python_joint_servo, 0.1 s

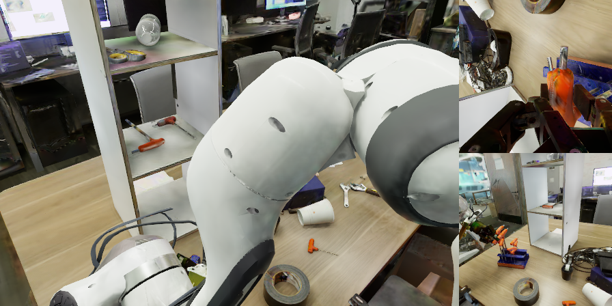R joints 43 25 0 -120 -48 113 55, 462 212 209, 25 -71 -66, -24 62 -75, 29. Camera 61 432 836, 65 -54 -53, -63 -77 0
arm.servo_j([0.745, 0.444, 0.002, -2.090, -0.846, 1.970, 0.952])
arm.gripper.move(0.029)

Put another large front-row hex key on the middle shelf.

arm.servo_j([0.732, 0.394, 0.015, -2.091, -0.810, 1.925, 0.881])
arm.gripper.move(0.000)
